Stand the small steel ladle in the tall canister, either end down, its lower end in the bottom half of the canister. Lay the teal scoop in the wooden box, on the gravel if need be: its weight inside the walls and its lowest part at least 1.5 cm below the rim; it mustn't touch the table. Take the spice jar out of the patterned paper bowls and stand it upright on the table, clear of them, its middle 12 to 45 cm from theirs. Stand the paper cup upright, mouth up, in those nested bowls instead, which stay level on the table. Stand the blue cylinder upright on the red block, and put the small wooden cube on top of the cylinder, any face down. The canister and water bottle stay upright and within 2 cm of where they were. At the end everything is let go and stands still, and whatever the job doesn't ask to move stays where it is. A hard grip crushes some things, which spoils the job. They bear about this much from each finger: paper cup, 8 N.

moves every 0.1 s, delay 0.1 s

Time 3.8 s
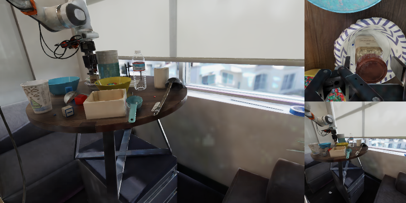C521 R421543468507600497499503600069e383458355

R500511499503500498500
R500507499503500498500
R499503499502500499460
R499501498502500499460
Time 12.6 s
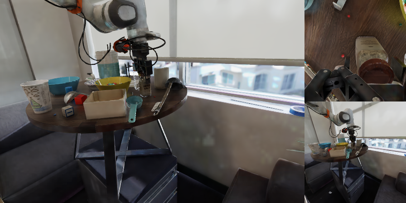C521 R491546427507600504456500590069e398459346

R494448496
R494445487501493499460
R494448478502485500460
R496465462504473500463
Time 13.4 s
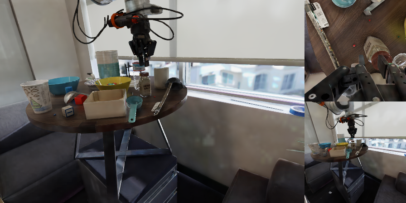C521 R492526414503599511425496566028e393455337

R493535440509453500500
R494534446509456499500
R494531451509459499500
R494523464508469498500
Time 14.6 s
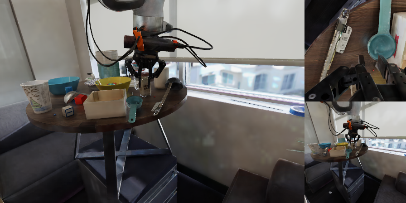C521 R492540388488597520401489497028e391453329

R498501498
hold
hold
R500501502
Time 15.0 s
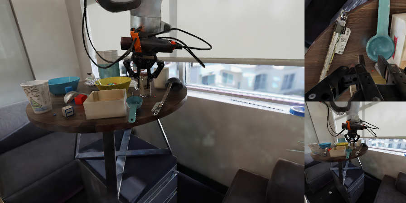C521 R491540387490597522401490498028e389452328

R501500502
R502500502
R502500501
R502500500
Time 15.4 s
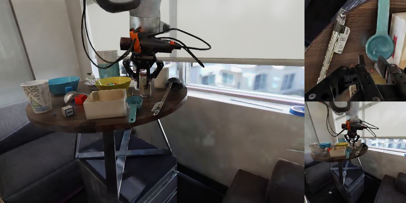C521 R491540387490597522400490498028e389452328

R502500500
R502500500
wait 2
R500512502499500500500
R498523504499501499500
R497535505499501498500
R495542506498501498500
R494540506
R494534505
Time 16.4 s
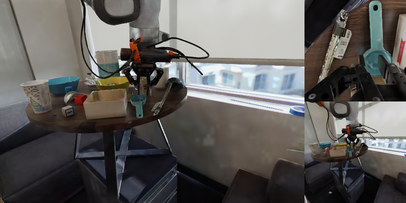C521 R491548388492597521400492499028e389452329

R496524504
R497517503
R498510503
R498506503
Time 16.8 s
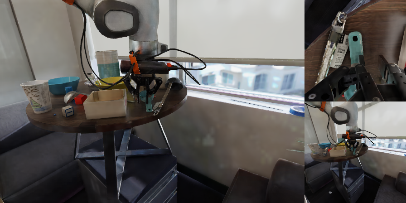C521 R490555389492598520400492499028e391453330

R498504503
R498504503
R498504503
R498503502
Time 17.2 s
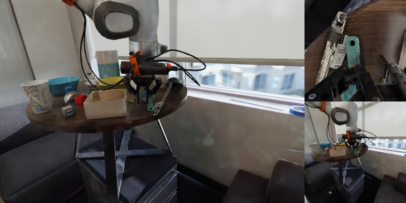C521 R490556389493598520400493499028e391453330

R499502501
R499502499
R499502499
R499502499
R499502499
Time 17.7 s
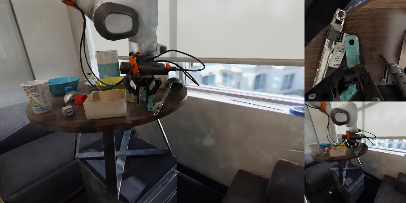C521 R489556390493598520400493498028e391453330

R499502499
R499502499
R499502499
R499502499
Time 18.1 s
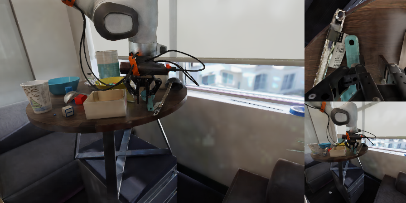C521 R489556390493598521400493499028e391453330

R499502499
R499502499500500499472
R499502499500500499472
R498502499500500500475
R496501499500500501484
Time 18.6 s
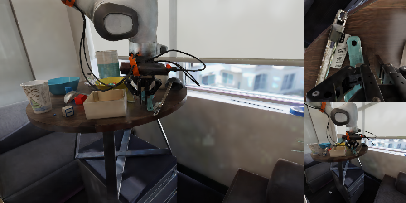C521 R490557390494598521400494500011e391453330

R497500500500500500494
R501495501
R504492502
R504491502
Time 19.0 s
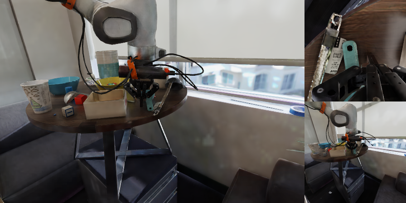C521 R488559389492598520400492500000e391453330

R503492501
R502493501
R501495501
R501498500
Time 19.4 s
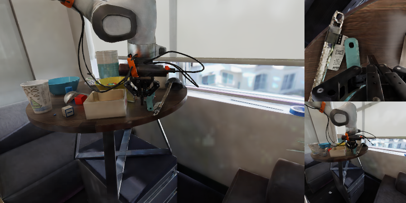C521 R489557390494598521400494500000e390452330

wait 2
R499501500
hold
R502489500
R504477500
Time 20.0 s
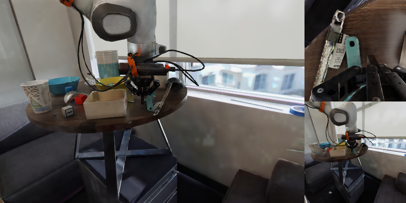C521 R489556390494598521400494500000e390452330

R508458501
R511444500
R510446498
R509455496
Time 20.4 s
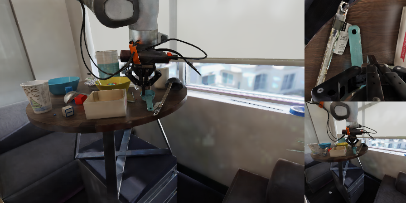C521 R491546392493597522400493500000e389452329

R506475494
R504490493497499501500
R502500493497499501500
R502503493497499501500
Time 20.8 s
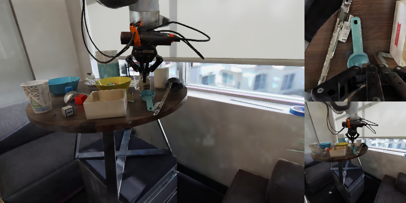C521 R492536392494597523400493500000e388452329

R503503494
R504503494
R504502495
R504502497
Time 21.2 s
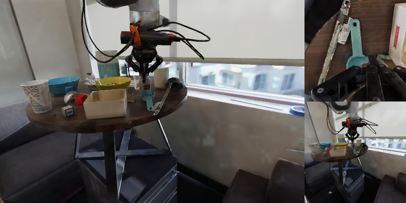C521 R492536391493597521400493499000e389452329

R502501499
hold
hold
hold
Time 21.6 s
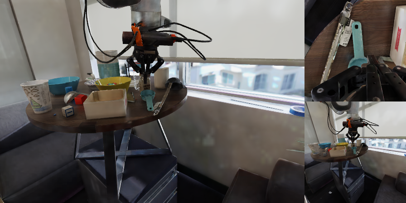C521 R493537390493598520400493499000e390452329

hold
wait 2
R500502502501499496536
R500504503502497493536
R501508505504494488534
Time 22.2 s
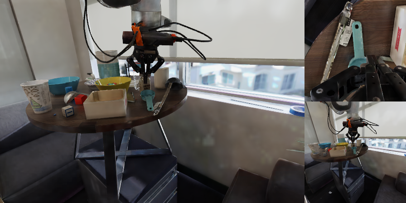C521 R494537391493598520400493499008e389452329

R499512507506491483525
R495511506506491484516
R491508504505492486507
R490516505504494491500
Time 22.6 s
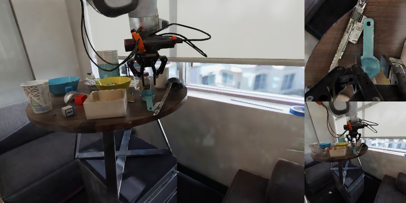C521 R497540393503597524400505494038e388452328

R492525507503495494500
R494534510503497496500
R497540513503497497500
R499538513503498497500
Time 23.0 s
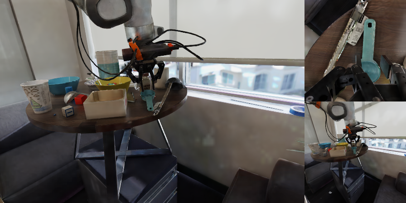C521 R495546394507597524401510491038e386451328

R501534513503498497500
R501525511503498498500
R500518509503498498500
R499510507503498498500
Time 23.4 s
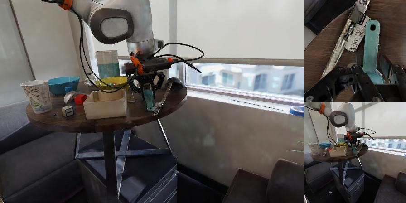C521 R496555396507597524401510491038e390452331

R499505506503499497500
R498503505503499497500
R498502505503499497500
R497502505503499498500
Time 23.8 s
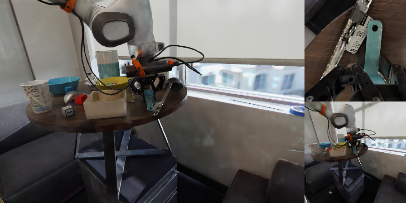C521 R496557396507597524401510491038e391453331

R497503504503499498500
R497502503502498498500
R497501501
R497499500
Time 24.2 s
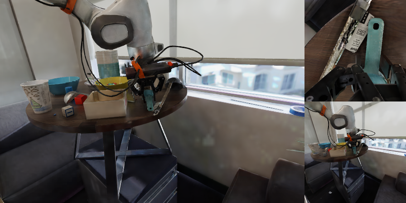C521 R496558398509596526401512490038e390453331

R498498500
R498497500
R498497499
R498498499
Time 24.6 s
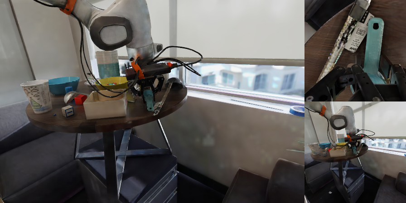C521 R496558398509596527401512489038e390453331

R499499499
hold
hold
hold
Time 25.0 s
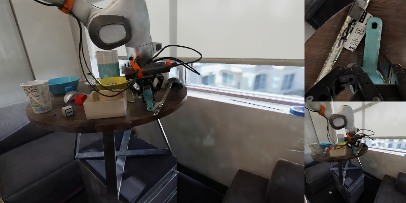C521 R495557398509596527401513489038e389452331

hold
R500500500500500501463
R500500500500500501463
R500500500500500501466
R500500500500500501475
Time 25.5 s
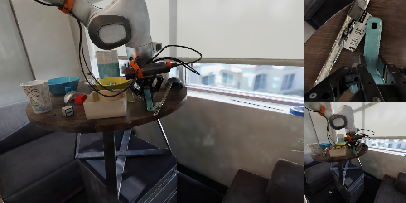C521 R495557398509596527401513489024e389452331

R500501500500500501479
R500501500500500501479
R501501500500500500479
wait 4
R501500500
hold
hold
hold
R501488500
R501477500
R501457500
R500440499
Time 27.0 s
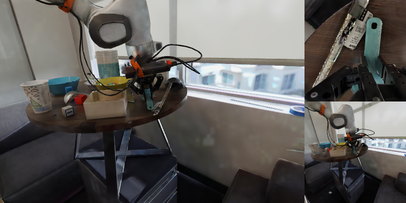C521 R495555398509596527401512489022e389452330

R500440497
R500448494
R500468493498503500490
R500485493497504500490
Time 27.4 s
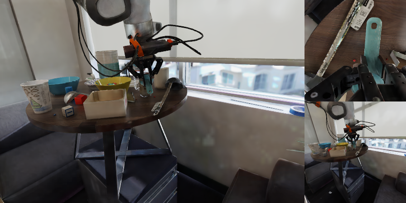C521 R495540399508595530402513487022e385451328

R501495493497504500490
R501499493497504500490
R501498494497503500490
R501498494497503500490
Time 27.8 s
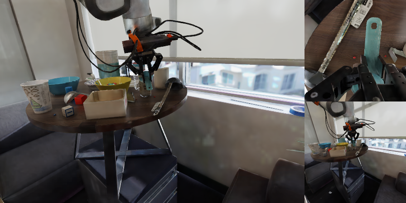C521 R495538399508595529402512487022e385451327

R501498495498503500490
R501497497
R501497498
R500497499
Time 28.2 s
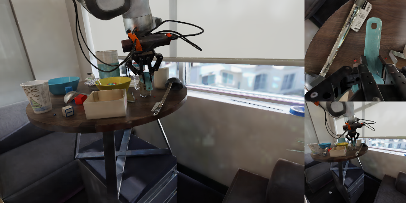C521 R495538398509596527401512489022e385451327

hold
hold
hold
hold
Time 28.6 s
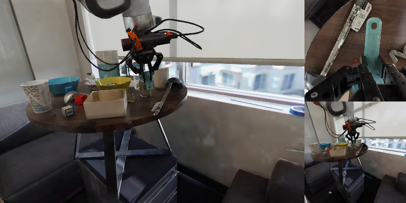C521 R496537398509596527401512490022e384451327

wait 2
R492499496497500500490
R484497493494500499490
R463491484486501498490
R443486478481501497490
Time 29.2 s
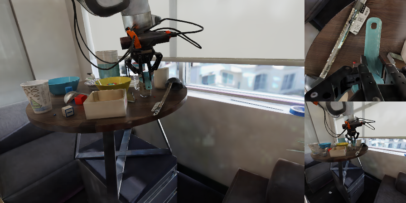C521 R494537395509597523401512489022e383450326

R425484473476501496490
R415483470474501495490
R419495469476501494490
R426508470478501494490
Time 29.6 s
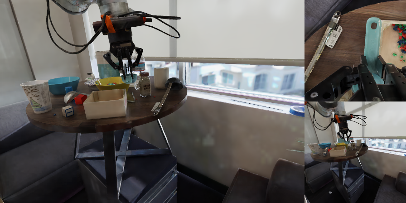C521 R476532387512599497401512487022e371449321

R446524477484501495490
R462534484489500497490
R479540491495500498490
R490542497
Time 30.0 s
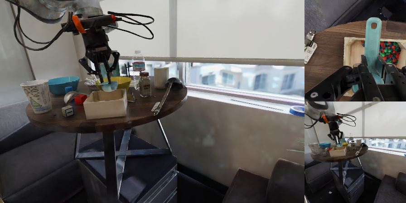C521 R460536380516597479402513486022e360449316

R497538502
R499533505
R500523507
R502515508
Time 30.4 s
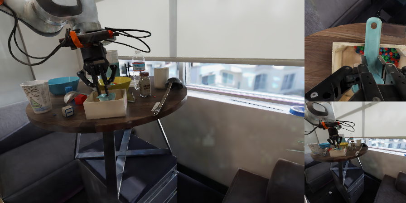C521 R458545378516596477402513487022e360449316

R502510508
R503508508
R503507508
R502507508
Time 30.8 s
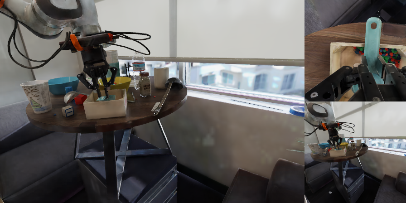C521 R458546378516596478402514487022e360449317

R502507507
R500506505
R500503504
R499502502
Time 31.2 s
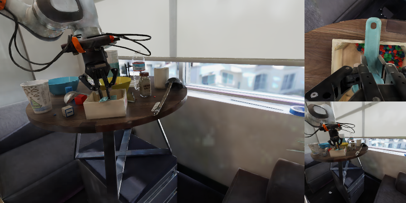C521 R459547379518596479402515486022e361449317

R498502501
R499502500
R499502500
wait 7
R499502499499500501519
R499502499499500501519
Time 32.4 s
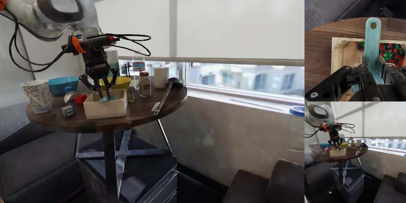C521 R459548380518596479402515486022e361449317

R499502499499500501519
R500499500500500500511
R501484503
R500472505
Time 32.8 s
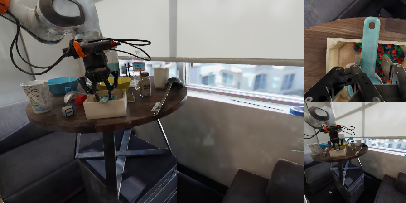C521 R458550379516596478402513486041e362449318

R491460508504498501500
R482451509506496503500
R463459508515490510540
R448471505523483515540
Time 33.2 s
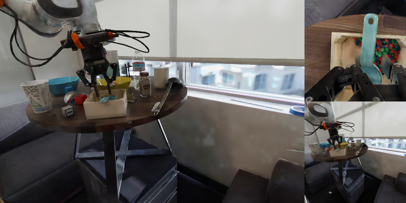C521 R456543382516597481402513485041e360449315

R436484501531478520540
R428493497535474522537
R422498496538473522528
R419499498540472522519
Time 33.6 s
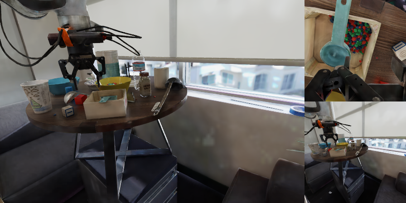C521 R441540384497600508405499469074e353452303

R417498501541471522510
R417497503542471522500
R423496504540473520500
R429495505538475519500
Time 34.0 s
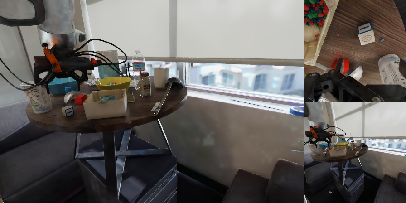C521 R419542383467587536417491445089e350458286

R444493505531481514500
R458491505525485510500
R474489504518490505500
R485487504513494502500
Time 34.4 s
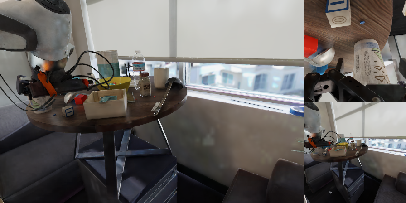C521 R404543383448570548428494431089e352463276

R491487503510496501500
R494487503509497501500
R495488503508497501500
R495489503508497501500
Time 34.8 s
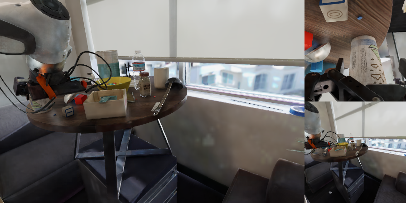C521 R402543384446568549430496429089e352464275

R496490502506498500500
R497493501504499500500
R498496500
hold
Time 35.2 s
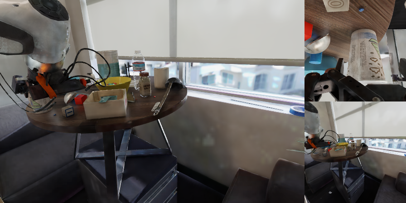C521 R401540384444565552431500427089e351465274

hold
hold
R501502500
R502501500
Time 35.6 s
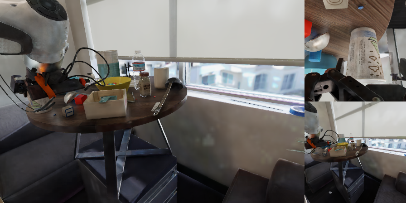C521 R401540384444564553432500427089e351465273

R502501500
R502501500
R502501500
R502501500
R502501500
R494504509
R485507517
R477511526
R471514531
R473514529
R476512525
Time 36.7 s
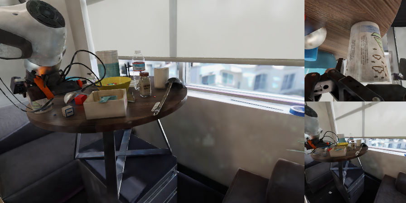C521 R394542390443563553432500426089e352465273

R483509519
R488506515
R493503510499502499491
R497501506499502499491e496499503
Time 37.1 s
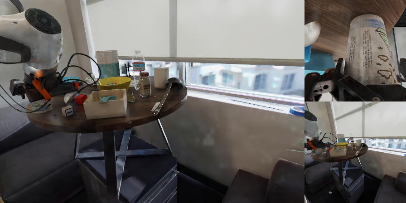C521 R389544395443563552433500426088e354464273

R499498504499502499493e493500503
R501496502498502499500
R503492501498502499500
R504487500498502499500
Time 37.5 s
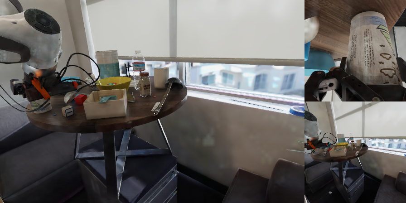C521 R388544396443563552433501426080e354464273

R503481500498502499500
R502476499
R501471498
R500468498
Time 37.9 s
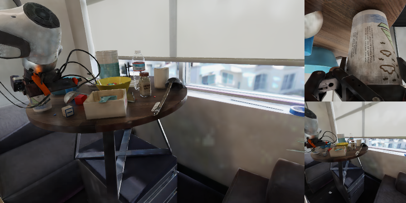C521 R389540397443563552433501426080e353465273

R500465497
R500463497
R500465496
R500468496498502499500
